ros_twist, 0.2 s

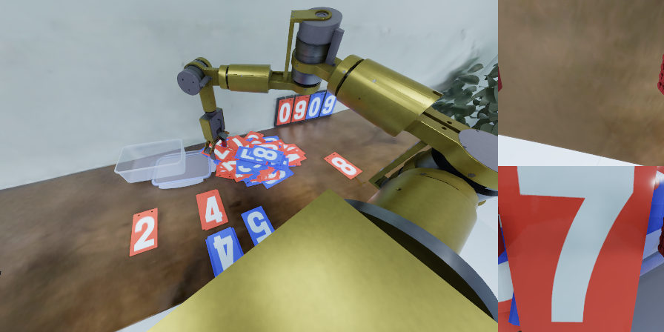R 577 -246 24, 1 -2 -100, -47 88 -2, 82. L 439 437 105, 0 0 -100, -1 -100 0, 83. Base. Head -35 48. Camera 51 -34 557, 54 -38 -75, -59 -81 0

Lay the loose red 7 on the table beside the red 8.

right_twist: {linear: {x: 0.002, y: 0.000, z: -0.010}, angular: {x: 0.01, y: 0.00, z: 0.00}}
right_gripper: {position: 0.083}
left_twist: {linear: {x: 0.000, y: 0.000, z: 0.000}, angular: {x: 0.00, y: 0.00, z: 0.00}}
left_gripper: {position: 0.083}
cmd_vel: {linear: {x: 0.000, y: 0.000}, angular: {z: 0.00}}
head: {pan: 0.00, tilt: 0.00}
